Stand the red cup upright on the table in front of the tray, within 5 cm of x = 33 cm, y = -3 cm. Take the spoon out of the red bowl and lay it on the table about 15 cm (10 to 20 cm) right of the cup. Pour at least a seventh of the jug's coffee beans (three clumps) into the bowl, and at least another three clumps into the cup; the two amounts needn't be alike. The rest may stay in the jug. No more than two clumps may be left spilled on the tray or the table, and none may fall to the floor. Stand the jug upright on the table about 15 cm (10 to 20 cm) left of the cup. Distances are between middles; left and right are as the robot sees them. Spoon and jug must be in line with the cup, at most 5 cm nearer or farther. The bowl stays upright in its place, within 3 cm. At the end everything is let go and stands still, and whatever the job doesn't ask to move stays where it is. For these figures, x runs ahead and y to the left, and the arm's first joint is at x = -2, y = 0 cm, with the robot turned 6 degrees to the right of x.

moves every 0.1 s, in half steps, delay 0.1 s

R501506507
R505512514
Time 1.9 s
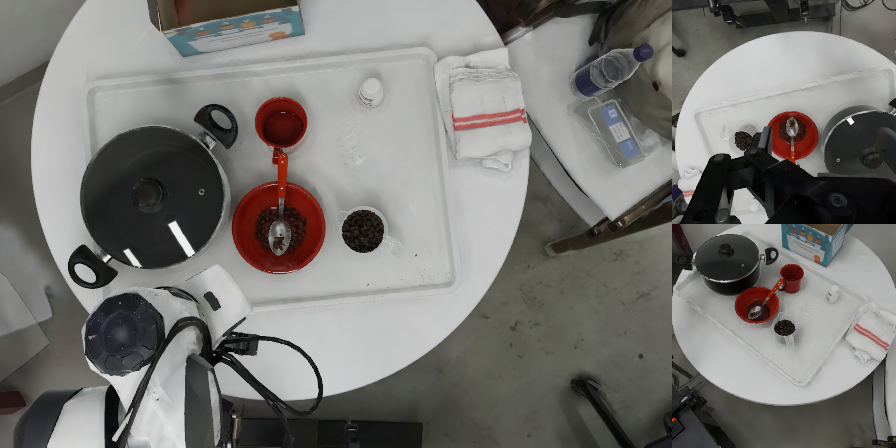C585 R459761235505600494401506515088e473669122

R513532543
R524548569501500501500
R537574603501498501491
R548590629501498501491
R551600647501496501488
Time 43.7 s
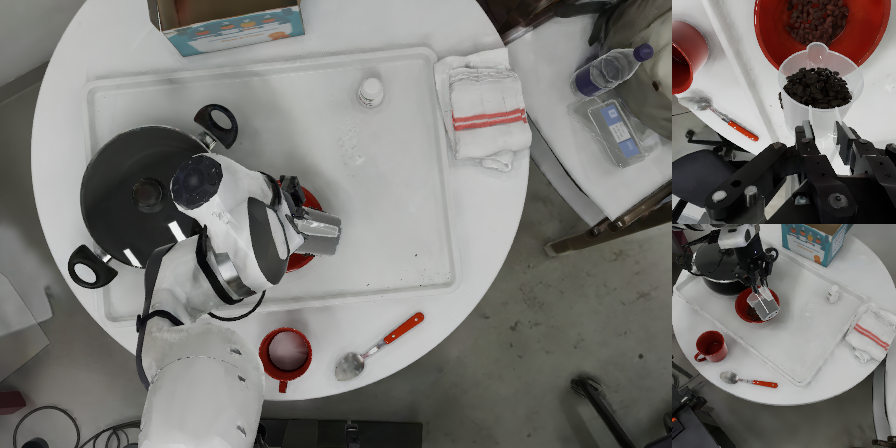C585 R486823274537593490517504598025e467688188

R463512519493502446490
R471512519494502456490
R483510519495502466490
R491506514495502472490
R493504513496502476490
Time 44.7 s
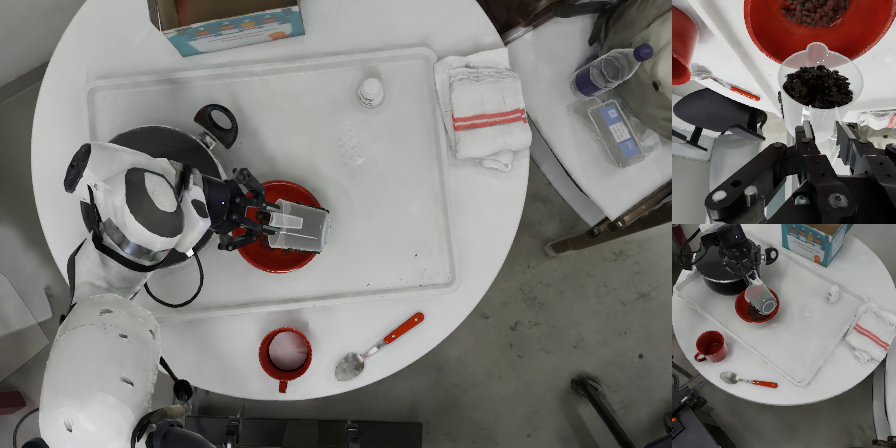C585 R477825277570570485519502598025e448702196

R497502500497500491490
R496502498497500491490
R496502498497502491490
R496502498497502491490
R500502497500500506490
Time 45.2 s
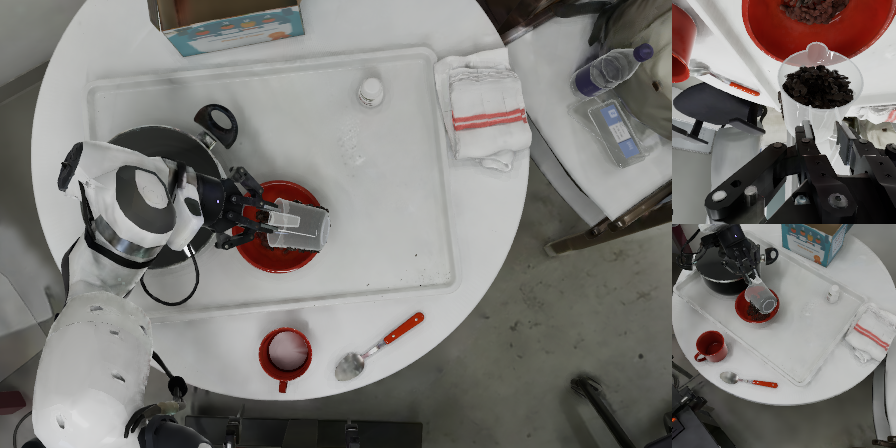C585 R476825277572567484519502598025e447703197

R506502497501500518490
R511500495505500534490
R514500489506500550490
R518496478505500561490
R515490469505498564490
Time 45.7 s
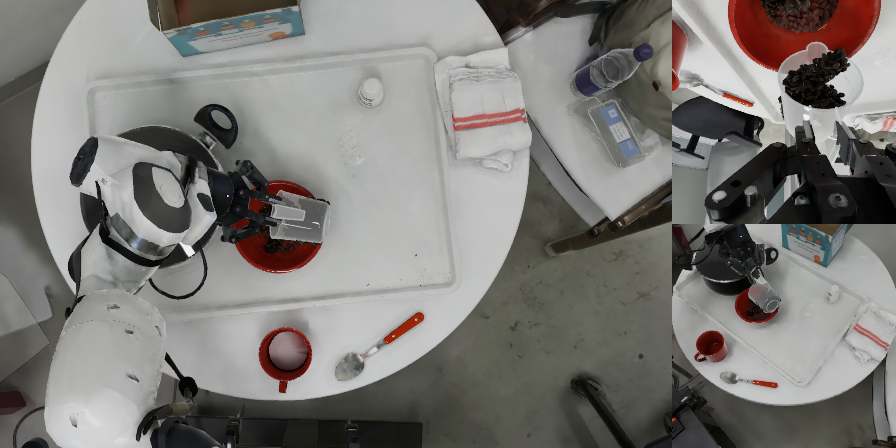C585 R477826280567573487519500598025e449702197

R508488465505498567490
R500486462507496565490
R490488463506496550490
R484490466503496533490
R477494470501496521490
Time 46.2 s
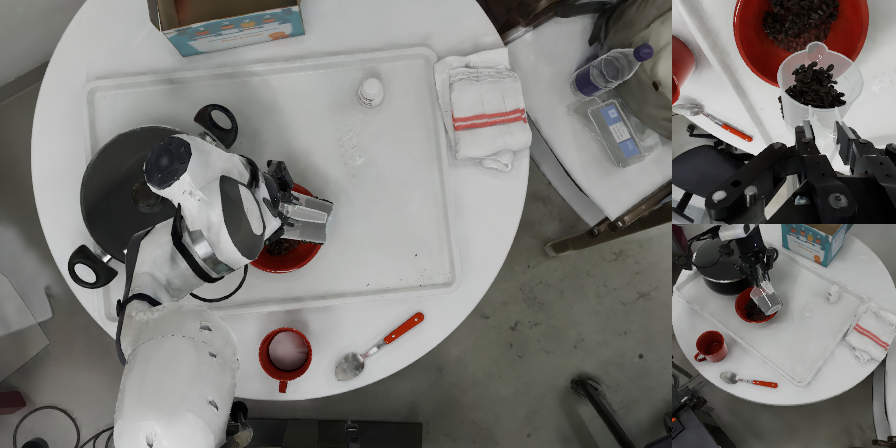C585 R484825280538592490520502598025e464692192

R471498475500496514490
R474500478500496511490
R479500481500496511490
R488496484500498508490
R495494489500498506490
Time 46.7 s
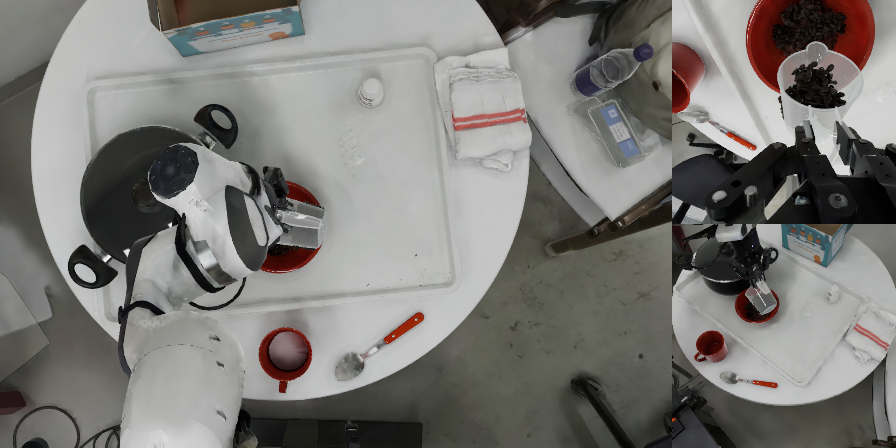C585 R481825278534594491519503598025e465690190

R500494494
hold
hold
R499504501
R500504503
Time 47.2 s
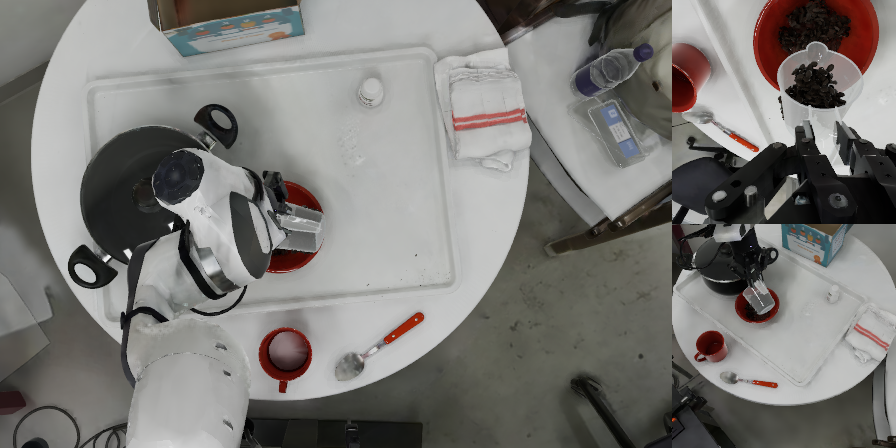C585 R481824276531595491518503598025e467688188

R500504503
R501504504
R501504504
R501504504
R501504504
R501504504
R501504504
R501504504
R501502504
R500502506
R500500506
R500500506
R501500504
hold
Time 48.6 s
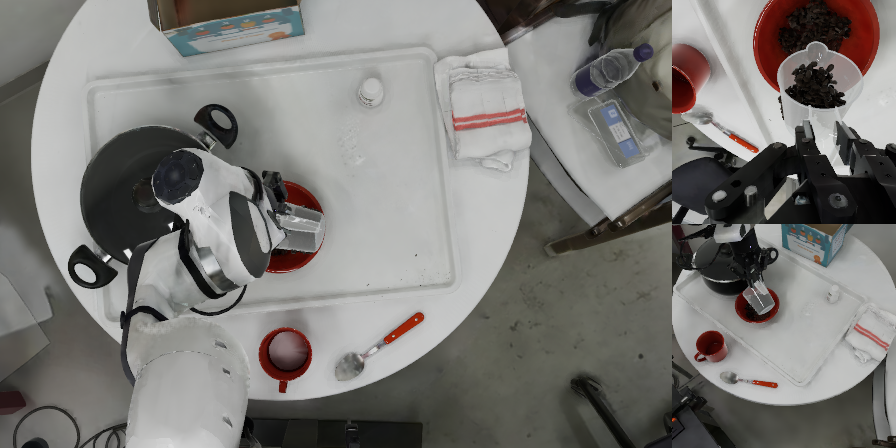C585 R480824276532594491518503598025e466688189

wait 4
R506488480
R510480461
R518468425500498500490
R523458390499496499490
R525458363502494496490
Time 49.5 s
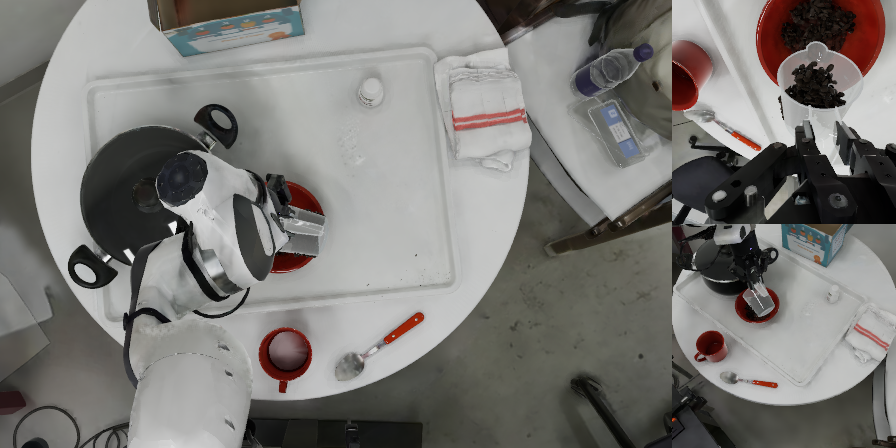C585 R482824273532594490518504598025e467687187

R525462349502492493490
R520470341502494493490
R517478338502494493490
R517484341504494493490
R517486343504494493490
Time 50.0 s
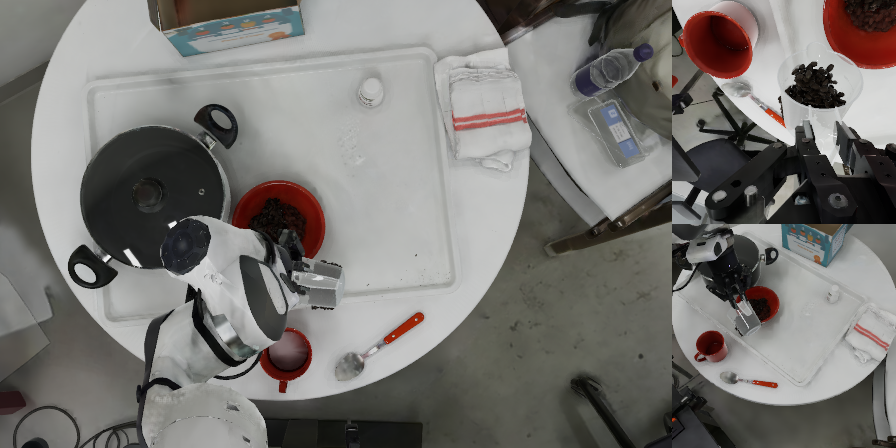C585 R488821251538592489515505599025e471678174

R515486350504494493490
R512486359504494496490
R507484386506494497490
R502484410504494499490
R499486435506496500490
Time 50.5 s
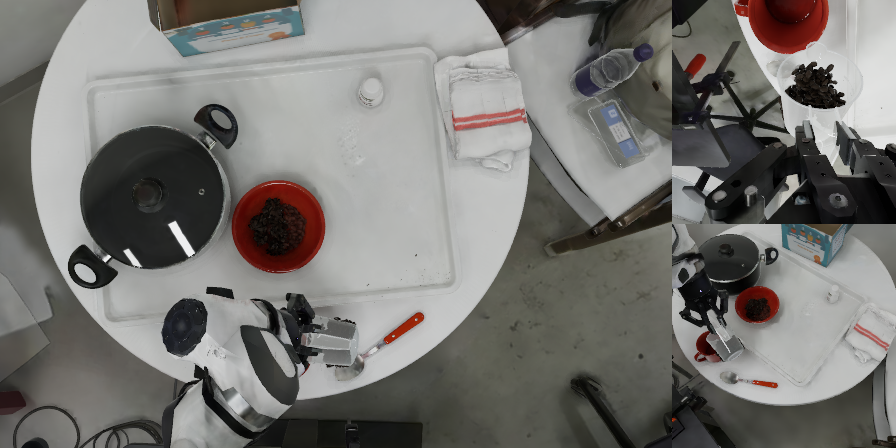C585 R493821228543590489513505599024e475672161

R498488455506496500490
R498490469
R498490477
R499492482
R499492484
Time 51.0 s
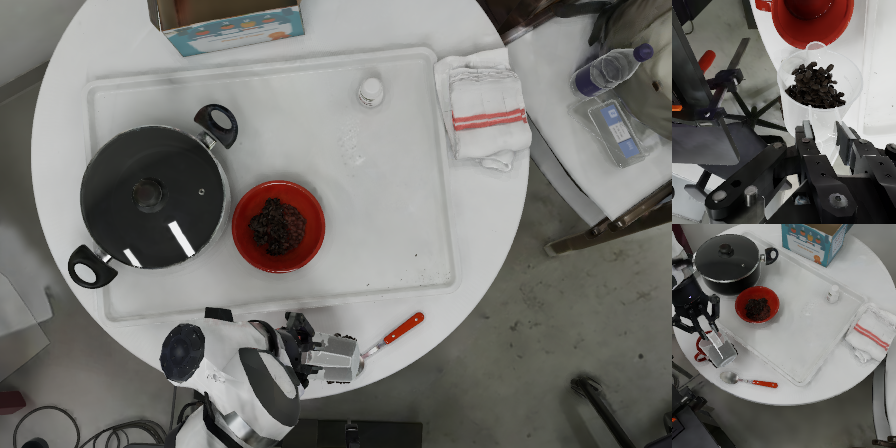C585 R493820223543590490512505599024e477670156

R499492484
R499492484
R499492487
R499494490
R499496496
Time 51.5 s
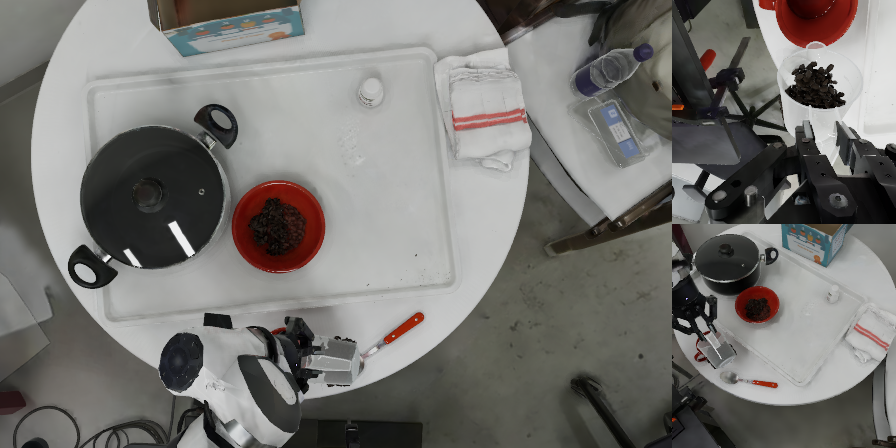C585 R492820222544590492511504599024e478670154

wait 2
R503502503
R503504503
R503504503
R503504503
R503504503
R503504503
R503504503
R503504503
R500504503
hold
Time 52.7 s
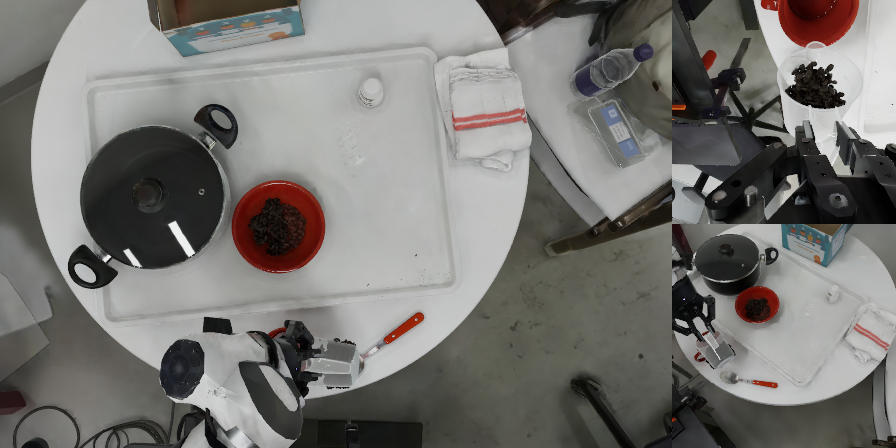C585 R492819221543590493511503599024e478669152

hold
R500500506
R500498506
hold
hold
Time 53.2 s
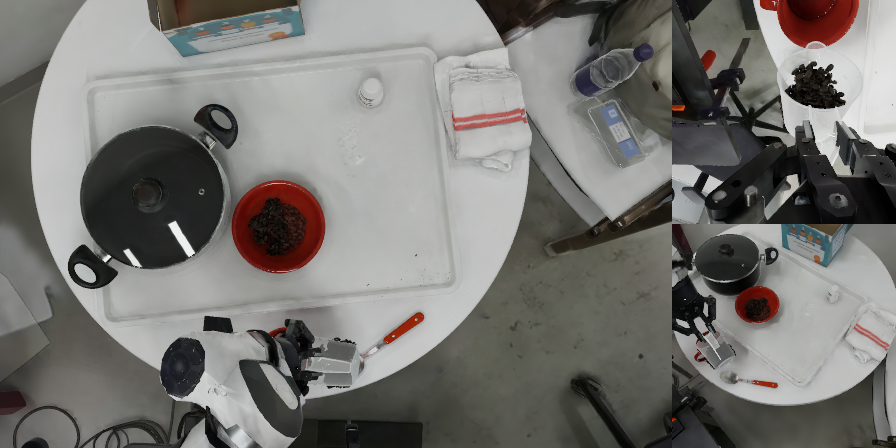C585 R492819221543590493511503599025e478670153

hold
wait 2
R487504498497500489490
R475510499496500476490
R463514499495500463490
R456518503493500455490
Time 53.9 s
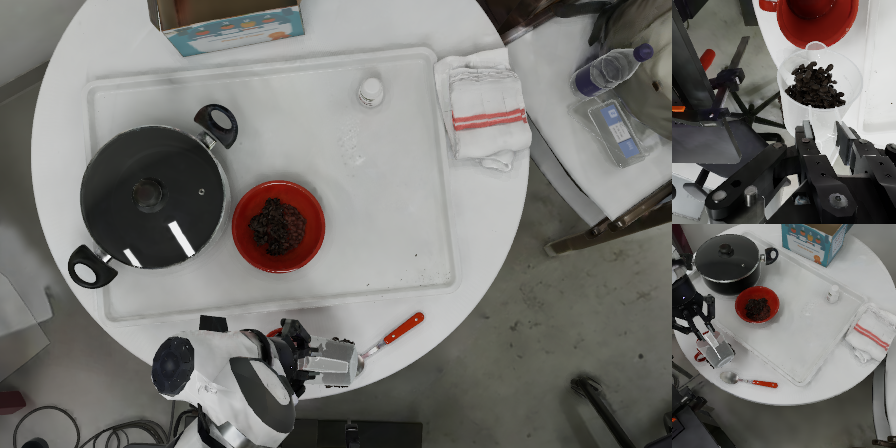C585 R491820221547588492512503599025e476670155

R457516505494500456490
R464516509495500457490
R477510508497500465490
R487504507497502470490
R493498507496502476490
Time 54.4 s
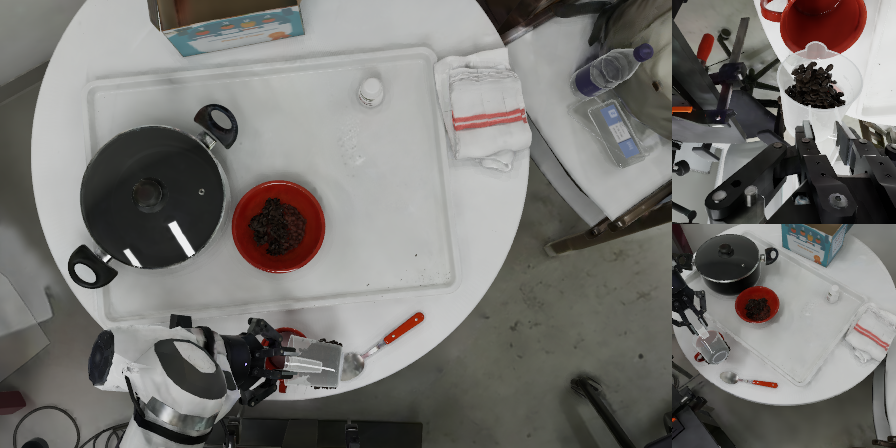C585 R483823221566575490511503599024e466674166

R493494504496502479490
R491494503498502480490
R489492500496502482490
R487494495496502482490
R487492495496502482490
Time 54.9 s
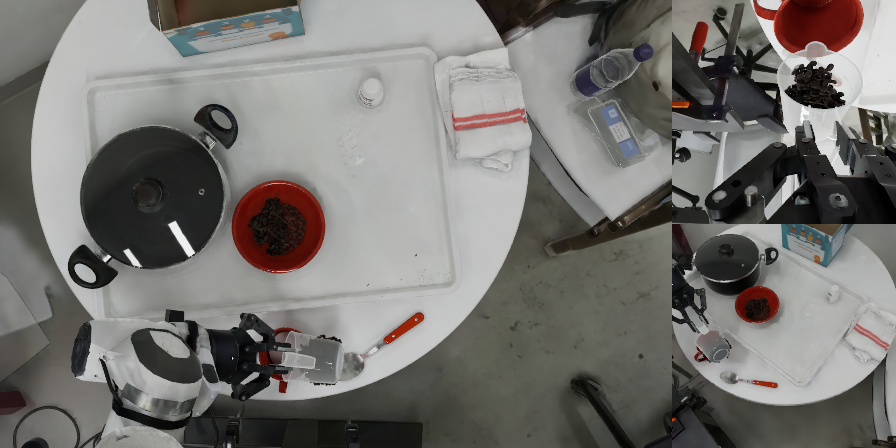C585 R481824223573568490511502599024e460678172

R486494494496504482490e454518510
R485492493496504482490e452518510
R486492494496504482490
R487492495498504480490
R490492496496504482490
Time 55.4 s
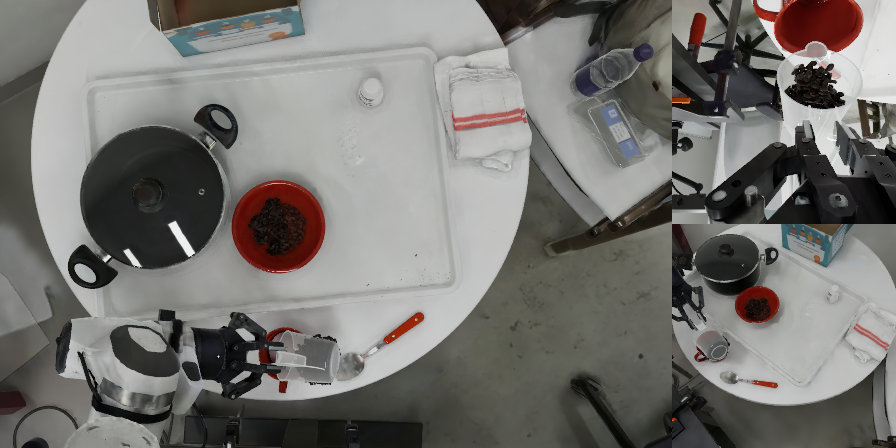C585 R479824223578561490511502599024e454681175

R492492494496504482490
R492492494498504483490e453520503
R490490493498506483490e450520500
R493488493498504486490
R496488493497504489490
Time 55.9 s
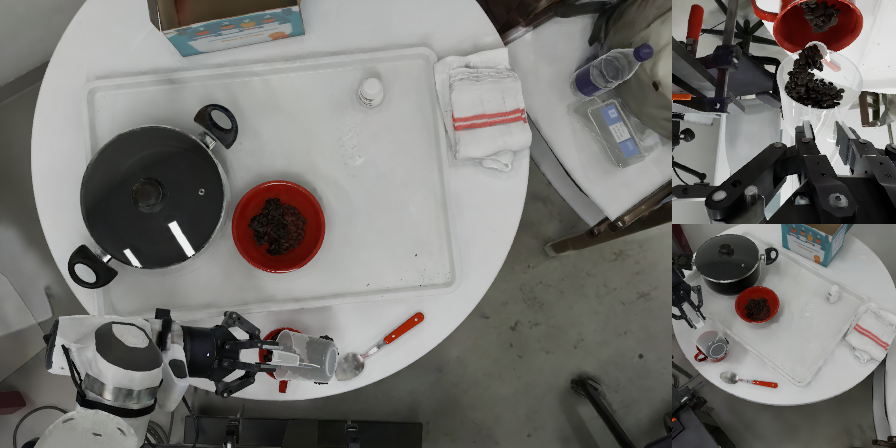C585 R477825223583555490511502599024e449684177

R499488493499504493490
R503486492497506494490
R503486492499506496490
R502488493
R499492496
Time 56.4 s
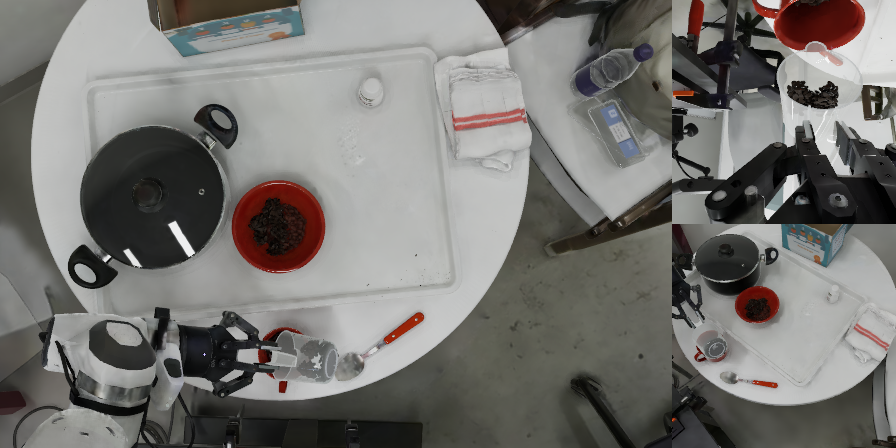C585 R477824223584552488512502599024e446685177

R499496496
hold
hold
hold
hold
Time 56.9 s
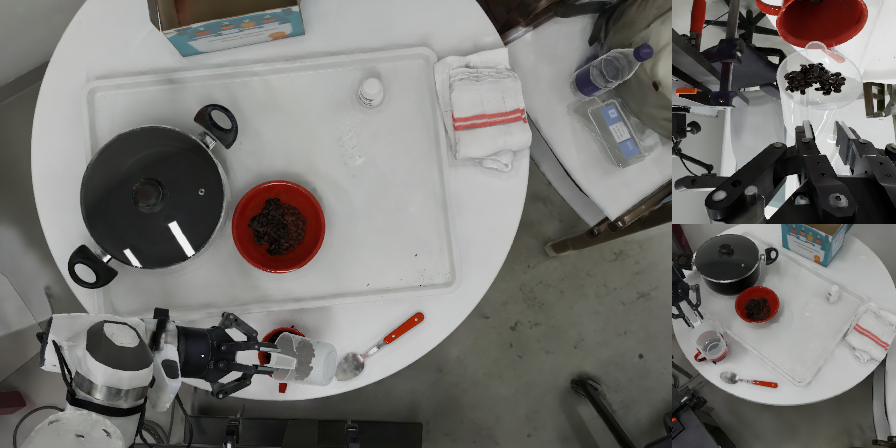C585 R476823223585551488513502599024e445685176

hold
hold
hold
hold
hold
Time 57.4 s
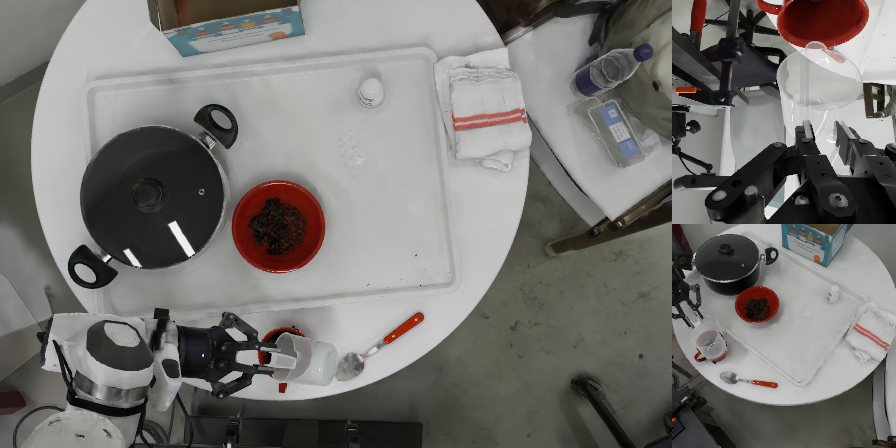C585 R476823223585551488513502599024e446685176

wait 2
R514496498501500516490
R527490496503500530490
R544486494506500550490
R557478490508498564490
R544470494508492575490
R524464496509486582490
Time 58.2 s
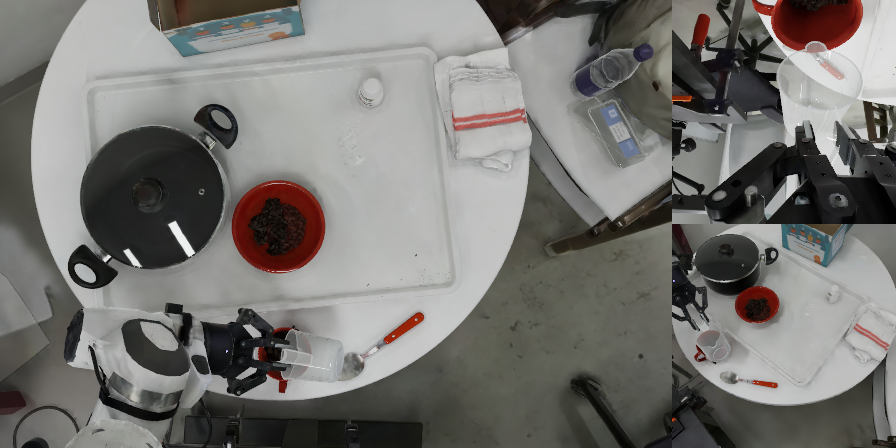C585 R481823224576564487514504599024e454680173

R481462507508478586490
R451462516508470586490
R429470518503466585490
R422476519499464583490
R422488516495462582490
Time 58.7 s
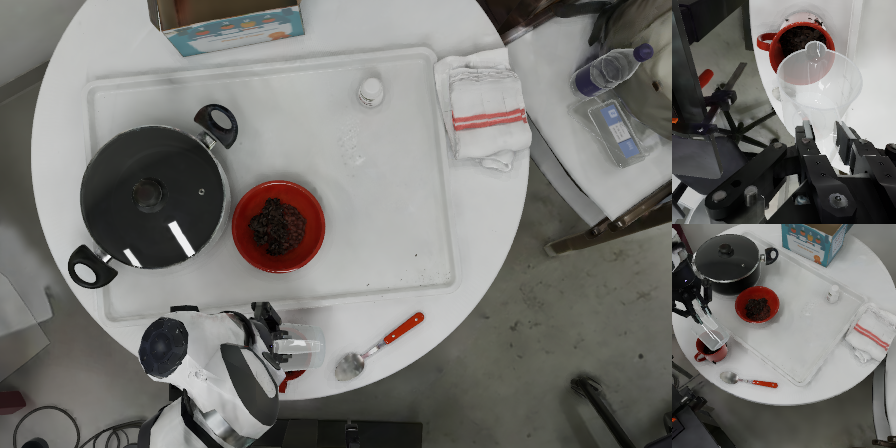C585 R479818228529595493497508600024e477670154

R427496517492460579490
R427504514488456577490
R426510515487454579490
R427516517482452577490e441524592
R426524518475450579490e420540628
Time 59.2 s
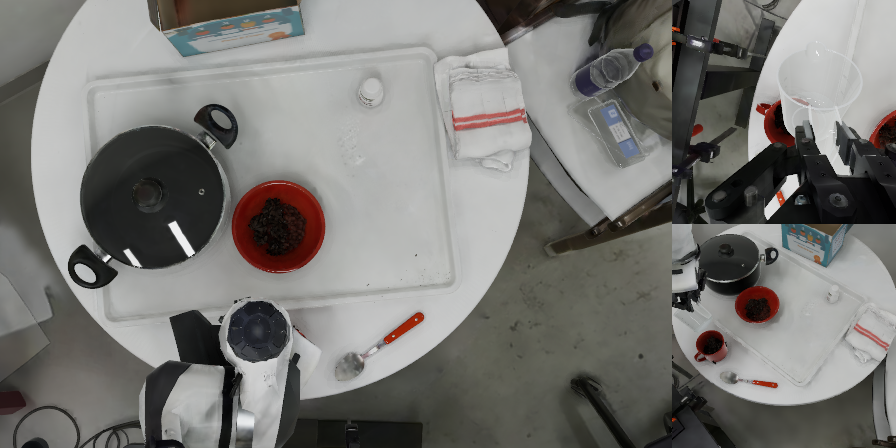C585 R467816229488599489474507596024e480669152

R426538518471448577490e402564664
R432554518467448573490e399590693
R442584514462450564490
R449610504457452557490
R462640500462462541490
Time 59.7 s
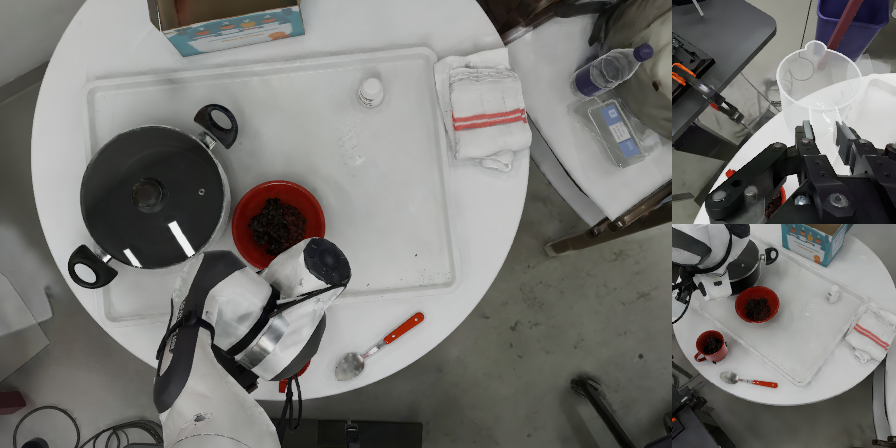C585 R450818228446575462442499581024e468679174

R475658499468472527490
R490658501477484514490
R499646501484492507490
R504612504489498503490
R507584504492500500490
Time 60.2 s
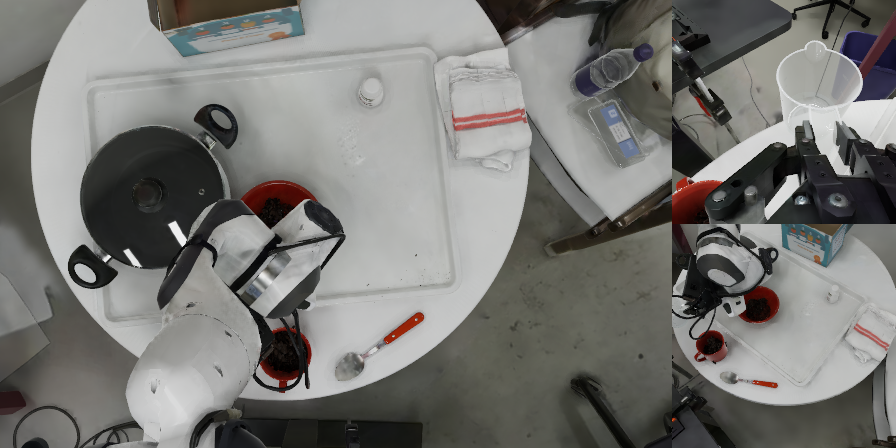C585 R445843227443560445430498571024e459702200

R508556506493502498490
R507538504493502498490e519534523
R507524502493504498490e519522517
R508518500494504497490
R511516497494502497490
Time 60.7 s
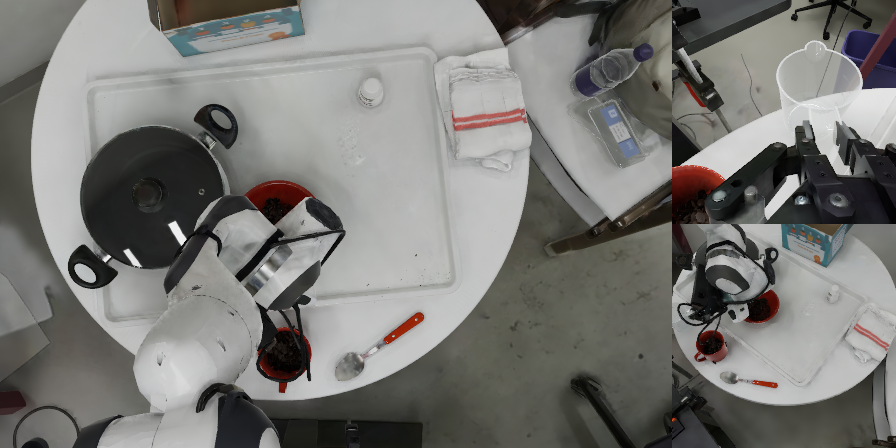C585 R445850228442559444429498571024e459710205

R510516496493502496490
R507516493493502496490
R509516492493502496490
R509512495494500494490
R509508497497500494490
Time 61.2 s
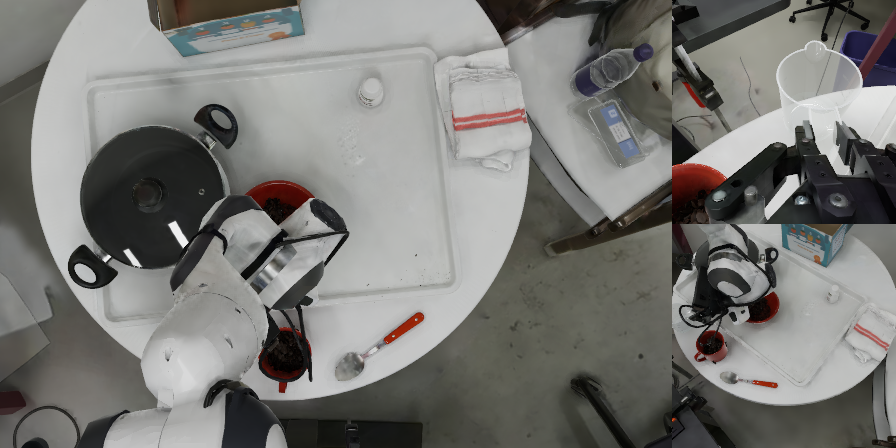C585 R445852228441558444430499572024e461711206

R504502502
hold
hold
hold
hold
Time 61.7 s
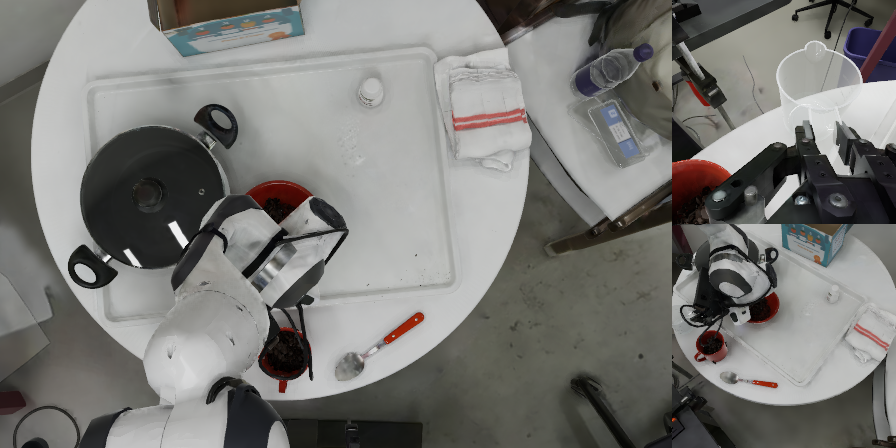C585 R446853228442558443430501572024e461711206

hold
R500496497
R500496497
R499496496
R499496496
R499496496
R499496496
R499496496
R499496496
R500498497
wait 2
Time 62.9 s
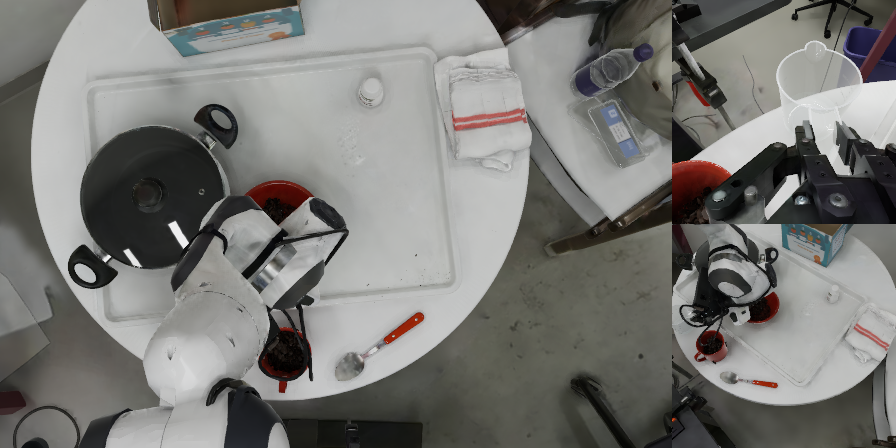C585 R446852228442559443430501572024e461711206

hold
hold
R500500500500500500523
R500500500500500500523
R500500500500500500523
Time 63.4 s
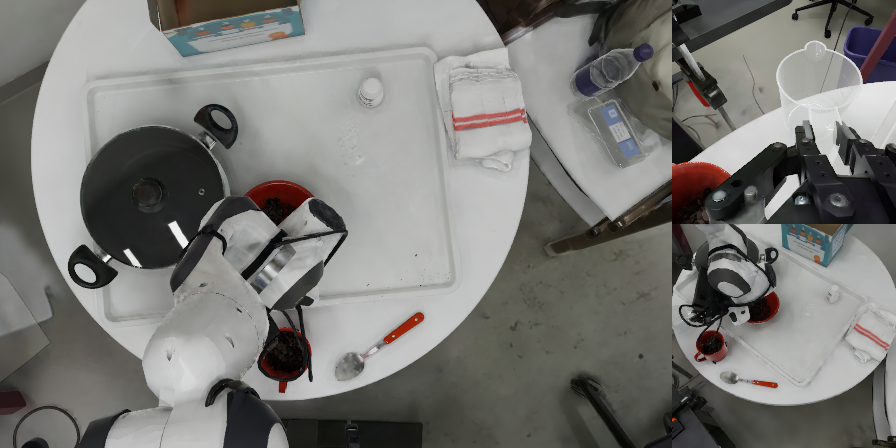C585 R446852227442559443430501572028e461711206

R500500500500500500516
R500500500500500500507
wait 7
R507484507
R512470513
R521446519
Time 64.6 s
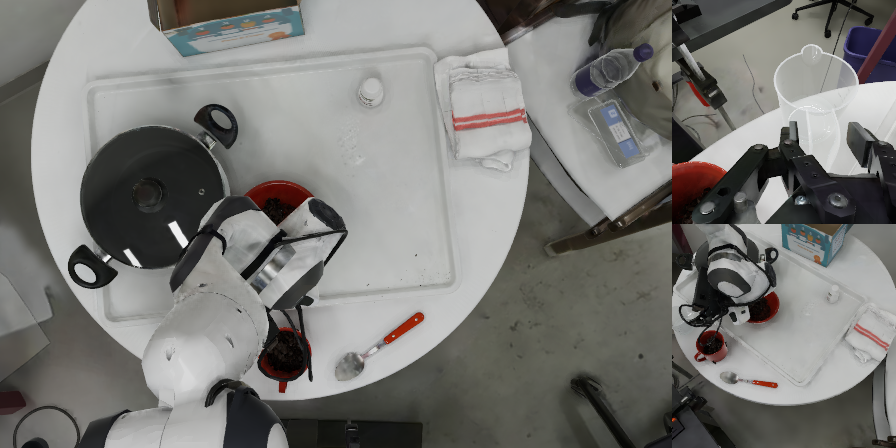C585 R446852228443559443430501572048e461711206

R523426522
R523400522
R523382522
R522370520
R521364519
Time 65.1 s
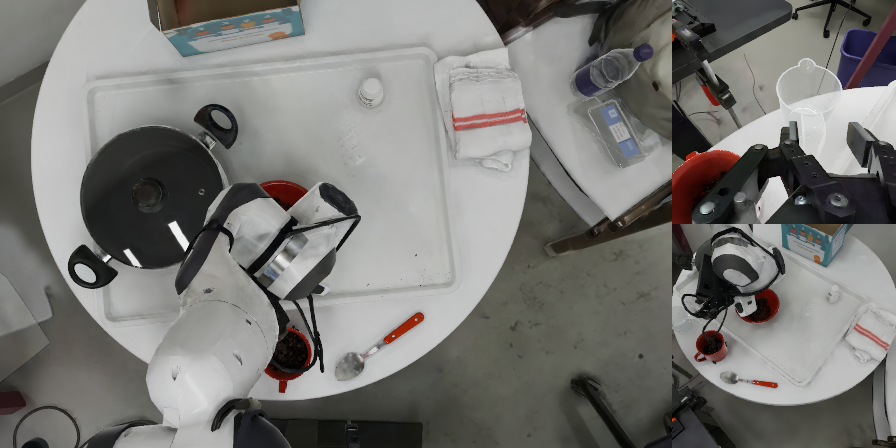C585 R451841232443560444430500571048e463704202

R511400509
R506438500
R500474492493500501500
R499494487492500500500
R499500490492500500500
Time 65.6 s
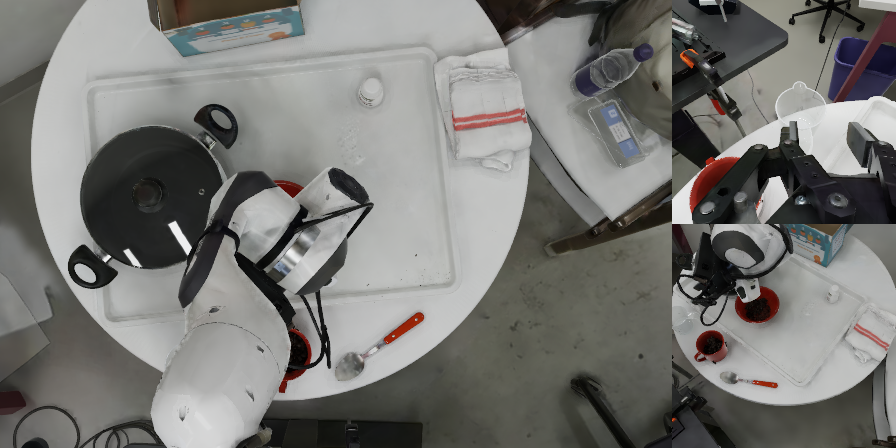C585 R453824236442560445430499572048e466695196

R499498493494500500500
hold
hold
hold
R503502503
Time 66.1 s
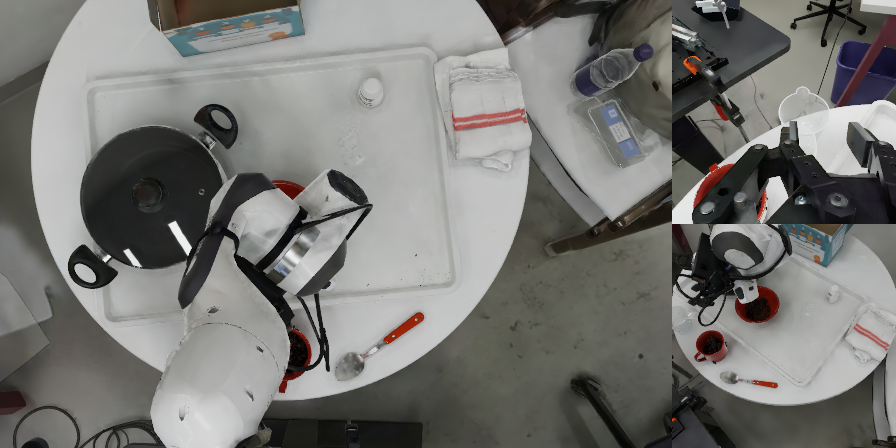C585 R453823234442559444430500572048e466695196

R503502506
R503504506
R501504504
R501502504
R500502506
R500500503
R500500503
hold
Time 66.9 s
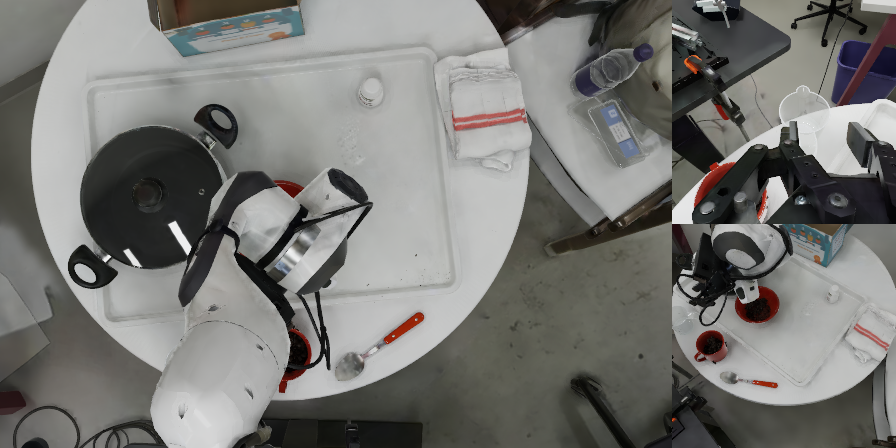C585 R453824235442559443430501572048e466695196

hold
hold
hold
hold
hold
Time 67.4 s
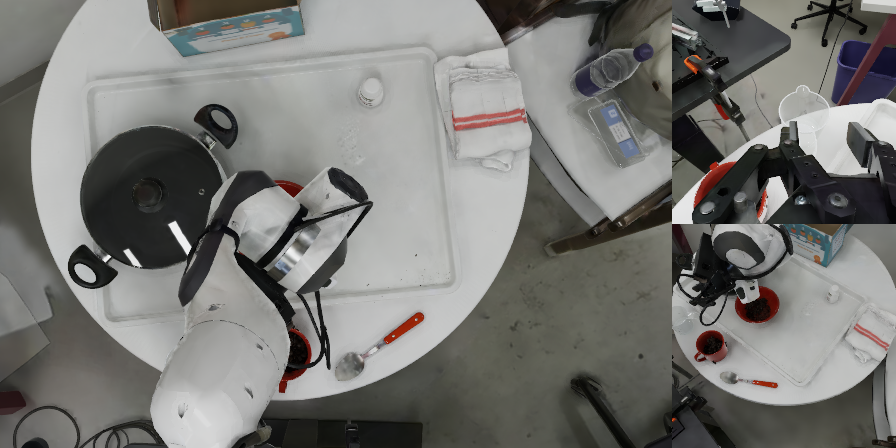C585 R453824235442559443430501572048e466696196

hold
hold
hold
hold
hold
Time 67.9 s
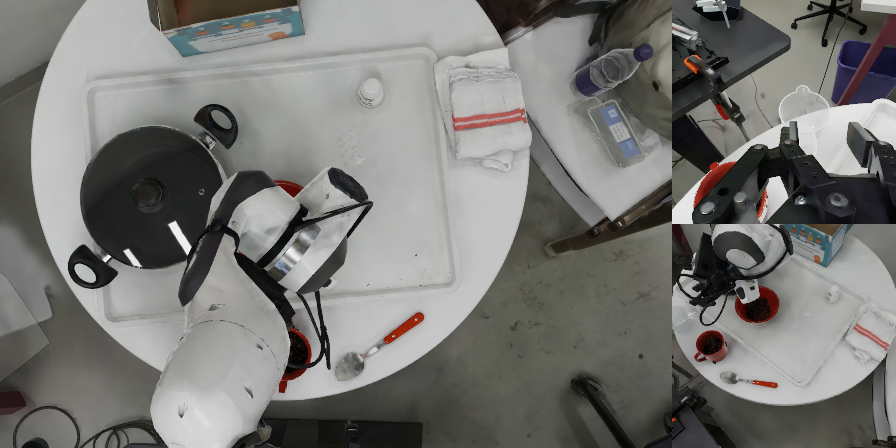C585 R453824235442559443430501572048e466696196

hold
hold
hold
hold
hold
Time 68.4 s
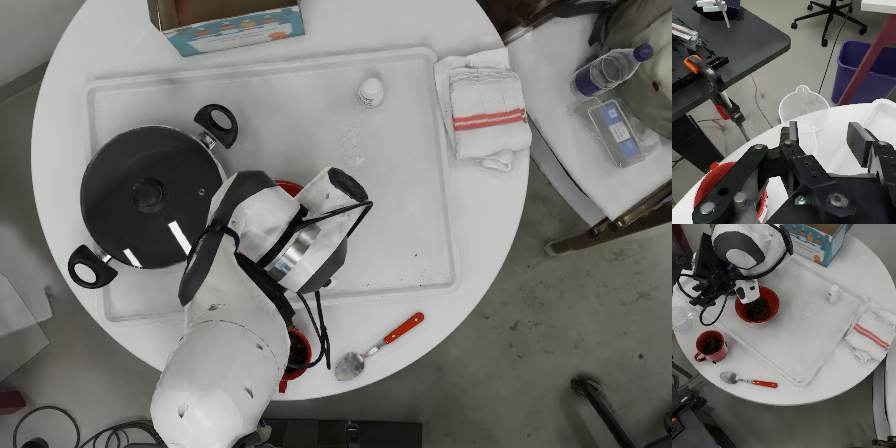C585 R453824235442559443430501572048e466696196

done
